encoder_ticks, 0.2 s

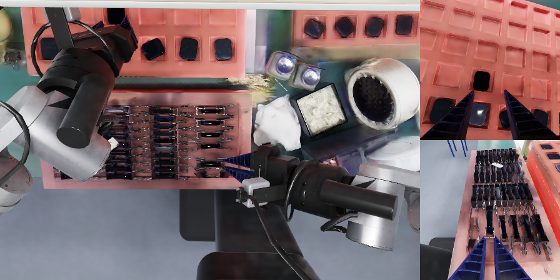R joints -27 -51 59 -134 -54 44 -109, 171 55 159, -1 81 -59, 100 1 -1, 14. L joints -27 68 -31 -121 38 66 21, 444 269 179, 61 -4 -79, 17 -97 17, 49. Camera 368 92 788, -22 0 -97, 1 -100 0
1735,1467,2716,521,1438,2554,806,14,1739,2827,1699,668,2485,2797,2287,49

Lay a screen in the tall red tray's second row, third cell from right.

1699,1477,2675,533,1375,2559,841,0,1812,2830,1741,602,2425,2781,2188,50
